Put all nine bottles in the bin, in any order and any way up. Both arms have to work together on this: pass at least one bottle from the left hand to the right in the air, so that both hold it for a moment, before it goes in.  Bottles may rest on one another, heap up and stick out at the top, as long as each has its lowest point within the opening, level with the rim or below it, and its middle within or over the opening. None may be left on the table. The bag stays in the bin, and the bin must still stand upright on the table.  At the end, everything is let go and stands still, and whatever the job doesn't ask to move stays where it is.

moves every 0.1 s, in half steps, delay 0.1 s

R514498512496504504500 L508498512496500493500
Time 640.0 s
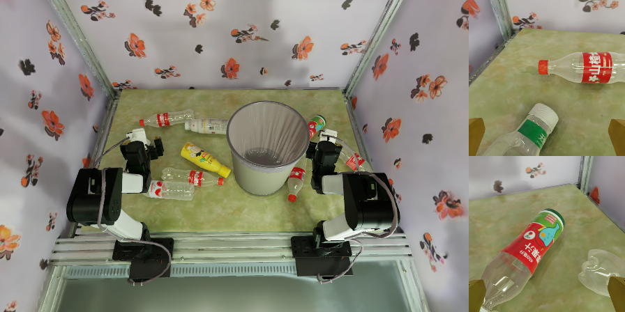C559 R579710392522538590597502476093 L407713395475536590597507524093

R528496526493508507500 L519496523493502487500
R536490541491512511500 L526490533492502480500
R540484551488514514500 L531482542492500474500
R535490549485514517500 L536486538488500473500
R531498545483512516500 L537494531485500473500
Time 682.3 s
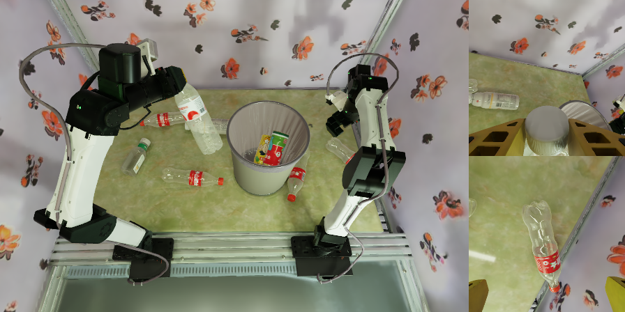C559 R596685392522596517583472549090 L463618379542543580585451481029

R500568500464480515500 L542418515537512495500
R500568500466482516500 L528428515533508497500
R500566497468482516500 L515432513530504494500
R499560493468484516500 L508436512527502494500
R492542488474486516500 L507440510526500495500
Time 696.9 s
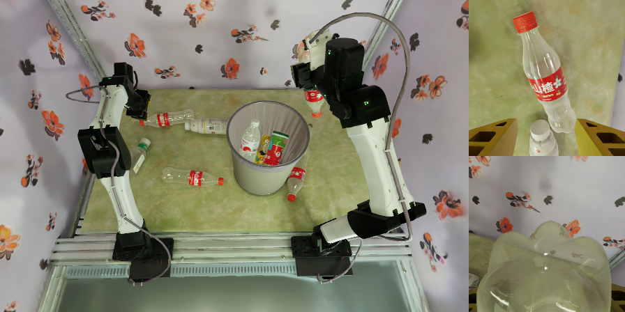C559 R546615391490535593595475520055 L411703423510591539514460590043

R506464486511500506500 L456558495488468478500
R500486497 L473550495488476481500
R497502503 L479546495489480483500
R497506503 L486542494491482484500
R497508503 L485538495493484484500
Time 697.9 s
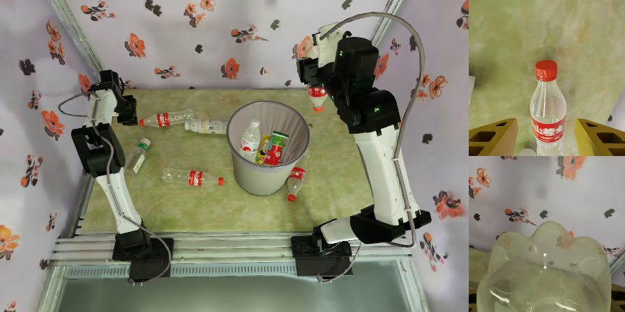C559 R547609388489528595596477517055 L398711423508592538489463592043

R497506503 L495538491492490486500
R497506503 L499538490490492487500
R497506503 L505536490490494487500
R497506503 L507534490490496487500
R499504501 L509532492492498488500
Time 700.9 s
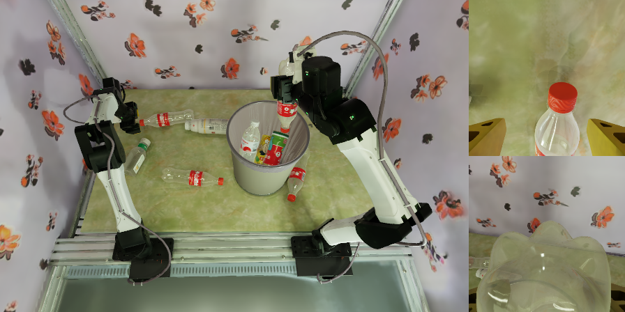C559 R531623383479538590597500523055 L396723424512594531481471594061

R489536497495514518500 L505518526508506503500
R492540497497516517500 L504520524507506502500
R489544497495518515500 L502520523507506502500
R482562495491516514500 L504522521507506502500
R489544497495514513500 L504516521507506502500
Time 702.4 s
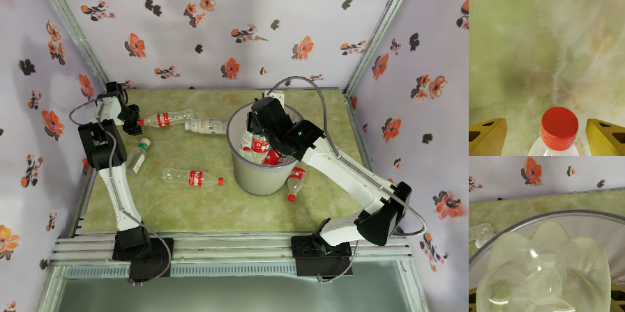C559 R518661380487559579599514506055 L396730427512594533481470593058

R496552504500516503500 L509512516504506502490
R500548506501516501500 L509508516504506502490
R503540506501516501500 L510508513504506502490
R501540504501514499500 L510506513504506502490
R501538504501514499500 L511506512504506502490
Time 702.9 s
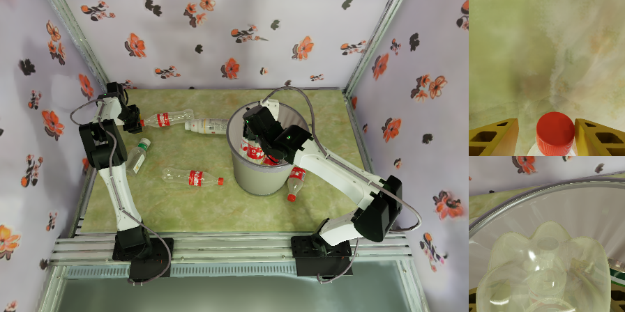C559 R516669380491562578599515500055 L395731428512594533481469593040

R503538503501512499500 L510506510504504502490
R504534504501512499500 L507504507504504502490
R506530503503512497500 L504504504503502500490
R506528503503510497500 L500506500500502500490
R504530502503510497500 L499506496499500499495
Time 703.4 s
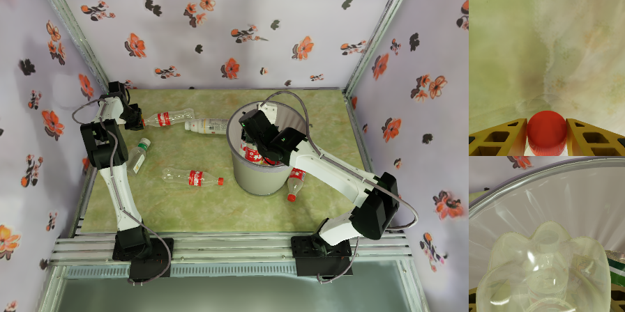C559 R515674380493563577599516496055 L397731430512593535484467593028

R507532502503510497500 L500506494499500499495
R506528503503510497500 L500506494497500500495
R507522502503510497515 L500506494497500500505
R507518502504508496515 L500504494
R507514502504508496510 L499504493
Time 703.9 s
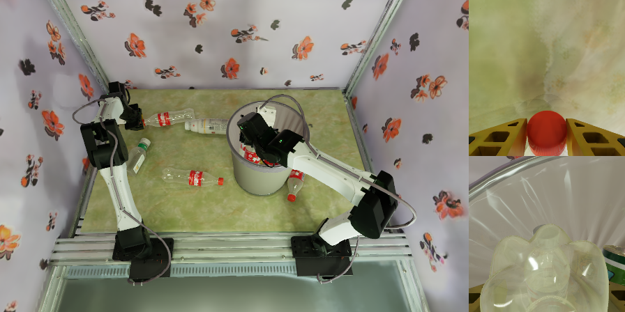C559 R515676380494564577599516495065 L397731430512593536484466593028

R510516502503508494500 L499504493
R510516502503508494500 L500504494
R510516502503506494500 L500504494
R507514502502506496500 L499504496
R506508500 L499504496
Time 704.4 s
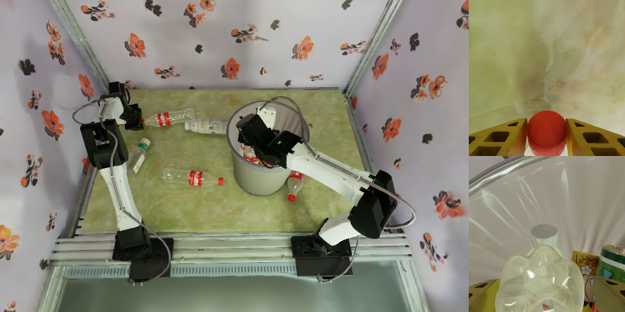C559 R515678380496563578599515493070 L397731430512593536484466593028

L499504496
L499502496
L499502496
hold
R500492494 L499488499501500501500
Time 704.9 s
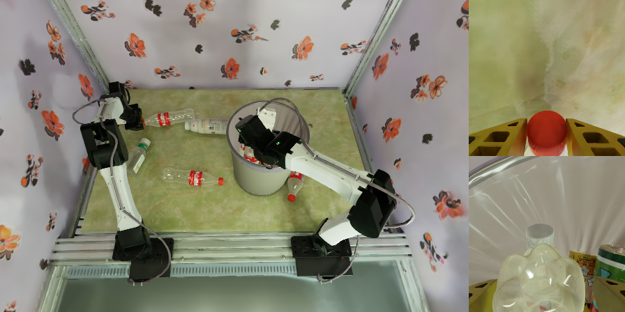C559 R516678380498563578599514491070 L397731430512593536484467593028

R502486490 L497474500
R503474486 L498454504506500503500
R509460483 L497436508510500505500
R527432491501504507500 L501408516517500506500
R541406500504508513500 L499380523524500508500
R567384516506514521500 L508340531532502511500
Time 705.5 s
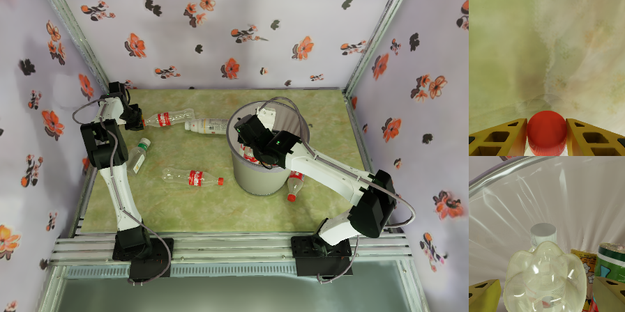C559 R515675380497562578598515491070 L397731430512593535484467593028

R559406513505512517500 L506344533534502509500
R538442500501506513500 L505358534532502511500
R541442503500504514500 L507342537536502512500
R566426515501508518500 L517324539541506514500
R559426513502506520500 L516336534539504512500
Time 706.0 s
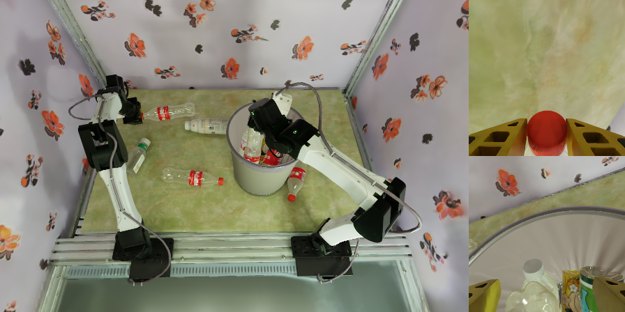C559 R524662384500558581595525482070 L399721432512591541487461591028

R538444500502500514500 L511354529535504511500
R540440498501498516500 L515338527539504512500
R554442504501500516500 L523334528541506514500
R548444504501500513500 L521348525538504514500
R526464492500496508500 L515360522535502511500
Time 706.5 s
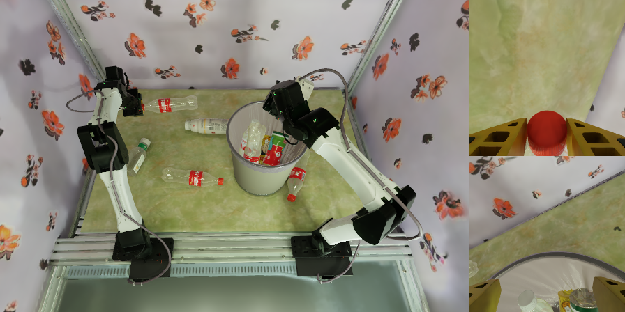C559 R536652390503555583590535474070 L403709434511587549492452587028

R523466489498494507500 L515352522538504511500
R541456494500496508500 L521342522539506512500
R538456494503496509500 L518350522538504511500
R543464496498498507500 L531336518542506513500
R522474488497492506500 L522354512537504510500
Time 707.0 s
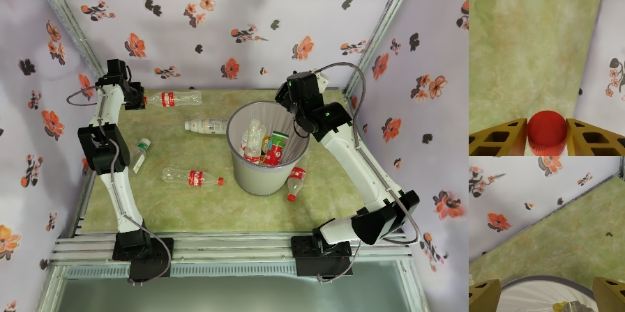C559 R544649393505555583587538469070 L408700436511583554498446584028

R527478491494494505500 L527346511539506510500
R538484494493496504500 L534340509541508511500
R531486492494494503500 L527352511539506510500
R513486490496492501500 L518364510537504510500
R520504492489492503500 L524354508538504508500
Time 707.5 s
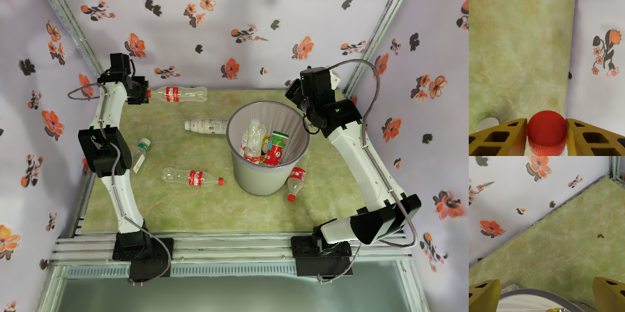C559 R551648394507557582585540465070 L414691436513580559504440580028

R541520497480496502500 L535342505542508510500
R537516498483494502500 L532348505541506508500
R516510496487492501500 L521356505539504507500
R516516496483490502500 L524348502541504508500
R511510495486490502500 L515364505538502505500
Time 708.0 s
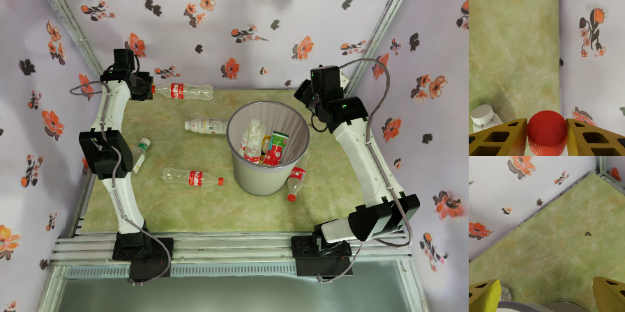C559 R558652395509563577583538459070 L420685435515577562509436576028

R530528499480494505500 L528350501542506507500
R520518495484492504500 L524356502541506505500
R531530498479494506500 L537342498545508507500
R516520496483490505500 L525354501541506505500
R528530498477492505500 L535344500544508505500
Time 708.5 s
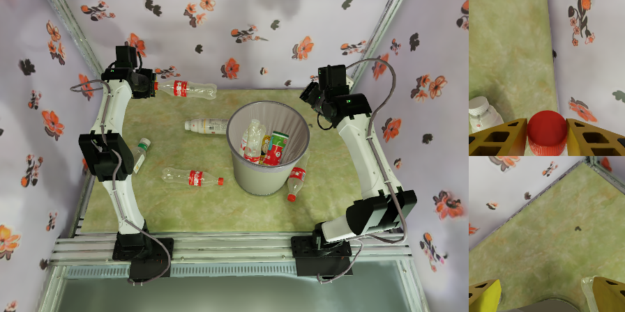C559 R565657397511569571581535454070 L425679434517574565514433573028

R514516495483490505500 L524356502541504505500
R510508493487490504500 L518362499540504504500
R514522492481490507505 L530350491542506504500
R509516492484490507505 L521356494542504504500
R523534495477492508500 L539340488545508504500
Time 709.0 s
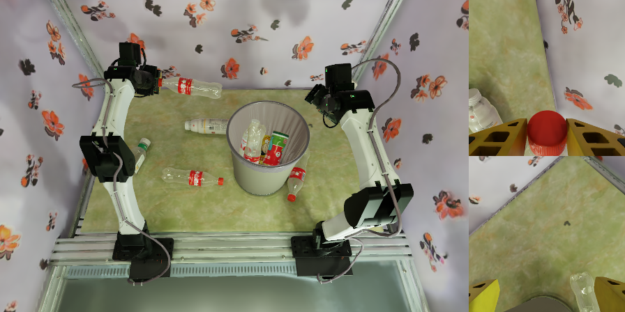C559 R571662398511576564580532450073 L430674434519571567519430569028

R509524492481490507500 L529352492544506503500
R519534493476490509500 L537344490545508504500
R509520492483490508500 L526354492544506503500
R502508490488490508500 L514362495541502503500
R497522489481488509500 L527350488545506501500
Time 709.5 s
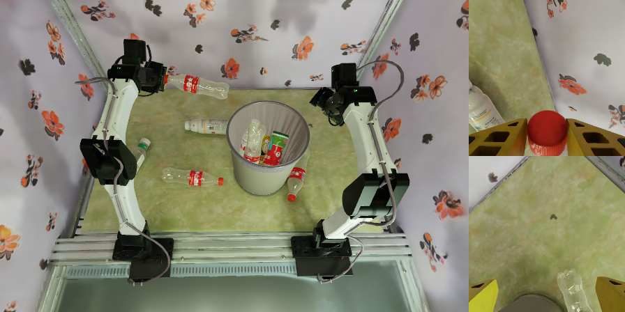C559 R576670399510583555579527445074 L437668432523568569524427564028

R495516489484488509500 L521356491542504501500
R502536490476488509500 L540340484548508501500
R499526487480488508500 L529346487547506500500
R496512487486490508500 L516356491544502500500
R498520486481488509500 L524346485547506500500
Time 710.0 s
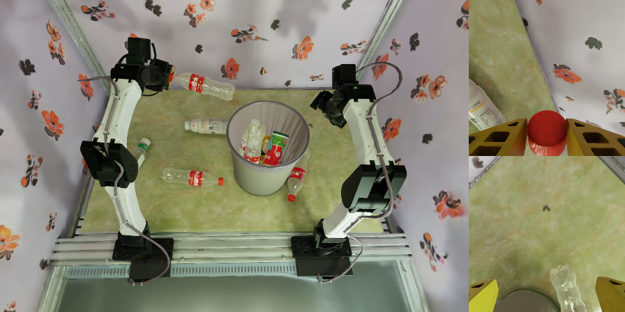C559 R577676399508588548580523444074 L443664431526565571528425559028

R496512487484490509500 L519356488544504500500
R496536487474486511500 L539342480548510501500
R492528486479488509500 L530346482547506500500
R489516486484488509500 L517352486545502498500
R489526483480486511500 L525346479548506499500
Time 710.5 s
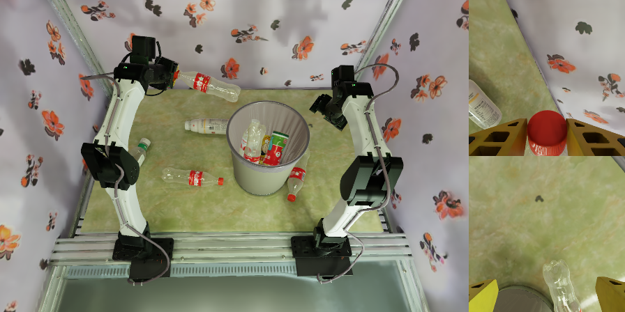C559 R578681399506592539581519444074 L448660429529563572533423554028

R491518484483488511500 L516352482545502498500
R491530484477488511500 L529348478548506499500
R491518484483490511500 L519356482544504497500
R485534481473484512500 L525354479547506497500
R479554478463480513500 L530350474547508497500
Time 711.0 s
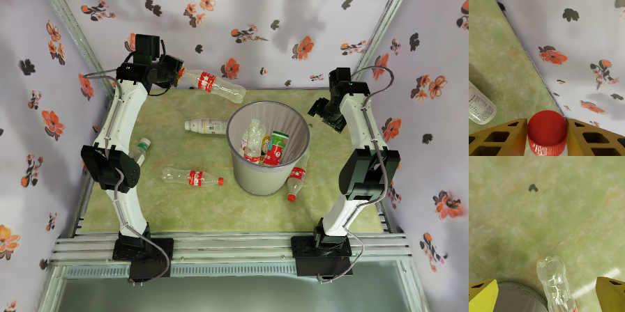C559 R578687399504595532582515445074 L453656427532560573537421548028

R481548477467482512500 L525354477547506497500
R482534473473484512500 L516358479544502497500
R474534467470480512500 L502366484541498494500
R464550465461476514500 L498374486538498494500
R468548469463478513500 L498376486537498493500
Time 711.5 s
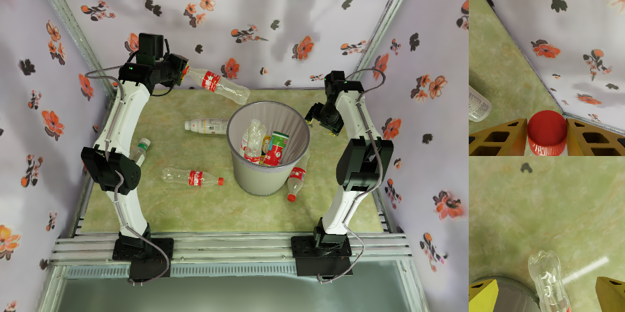C559 R577696399502598519585508449074 L457653426534557574540419543028

R460550464461476514500 L498376486537498493500
R457538461464476515500 L498376486537498493500
R456532462464476515500 L498376486537498493500
R463522466471480513500 L499382487536498494500
R467518465471482513500 L497406491528498495500
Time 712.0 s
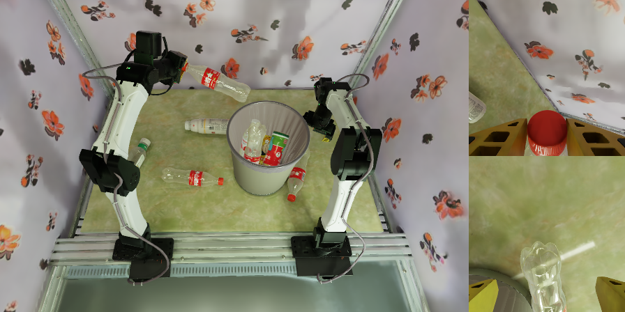C559 R573707398499600501591501458074 L457646425535552578539416538028

R470512462474484513500 L499450499517498498500
R468510464474484513500 L498494507
R468510464474486513500 L500524511
R470508465474488513500 L501530510493500501500
R473506465474488513500 L501530510493500501500
